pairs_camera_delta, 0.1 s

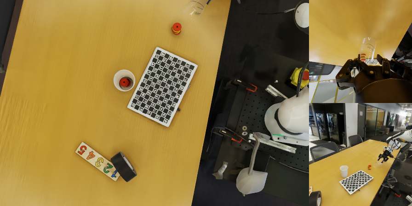R 201 -449 1436, -43 61 66, 79 61 -4, 62. Camera 1473, 0 -7 -100

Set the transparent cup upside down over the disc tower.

position x=+3 y=+0 z=+19 rotation rx=+0.2 ry=+0.5 rz=-0.4
